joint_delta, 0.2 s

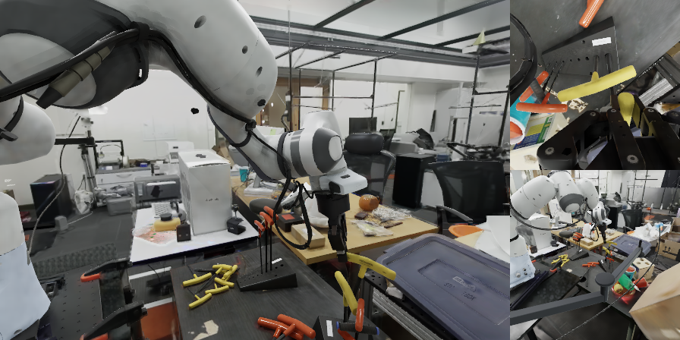R joints -66 58 55 -99 -72 128 79, 645 -249 243, 11 -16 -98, 86 51 1, 19. Camera 162 -579 570, 56 81 -20, 82 -57 -2

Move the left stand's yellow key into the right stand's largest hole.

R500499499497499502503481
